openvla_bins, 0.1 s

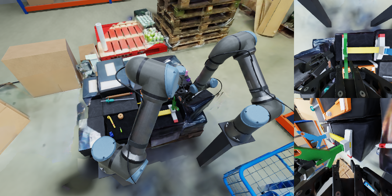R 314 50 1279, -62 78 4, 63 46 63, 41. L 229 -1 1207, 2 61 79, -98 18 -12, 28. Camera 1146, -1 -61 -79

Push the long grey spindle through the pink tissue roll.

128 128 128 128 128 128 121 128 125 124 128 128 128 82
